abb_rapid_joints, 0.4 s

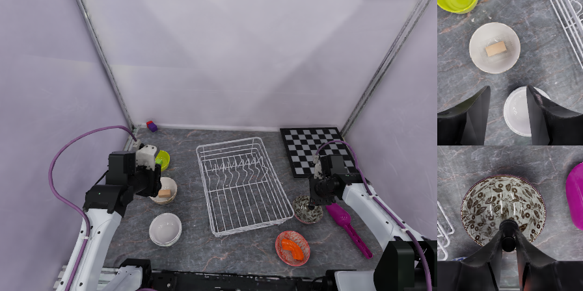R joints 3 79 57 -44 2 4, 284 -289 111, 40 0 -92, -1 -100 0, 15. L joints 0 55 60 -49 8 8, 259 286 234, 71 -15 -68, -20 -98 0, 40. Camera -120 47 885, 65 3 -76, 5 -100 0
T_ROB_R: MoveAbsJ [3.4,79.1,56.6,-44.2,1.7,3.6], vmax, fine, tool0;
T_ROB_R: g_MoveTo 15.4;
T_ROB_L: MoveAbsJ [0.2,54.6,60.1,-49.0,8.3,8.0], vmax, fine, tool0;
T_ROB_L: g_MoveTo 40.3;

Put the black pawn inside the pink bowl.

T_ROB_R: MoveAbsJ [4.6,80.6,51.4,-33.7,2.5,5.0], vmax, fine, tool0;
T_ROB_R: g_MoveTo 0.0;
T_ROB_L: g_MoveTo 39.5;
